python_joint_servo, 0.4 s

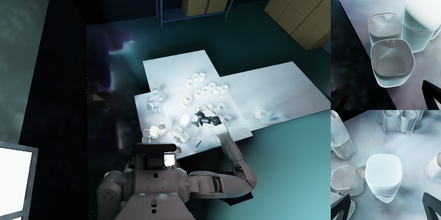R joints 8 -59 4 105 -29 -20 53, 508 -316 227, 36 73 -59, 90 -45 0, 89. L joints -50 11 -6 -132 0 27 2, 287 163 113, 79 -20 -59, -25 -97 0, 89. Camera 57 -33 1348, 43 -2 -90, -1 -100 1
right.servo_j([0.141, -1.030, 0.064, 1.829, -0.500, -0.347, 0.924])
right.gripper.move(0.089)
left.servo_j([-0.878, 0.197, -0.113, -2.312, 0.006, 0.473, 0.038])
left.gripper.move(0.089)

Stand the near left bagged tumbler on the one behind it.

right.gripper.move(0.090)
left.servo_j([-0.784, 0.106, -0.168, -2.230, -0.014, 0.501, -0.034])
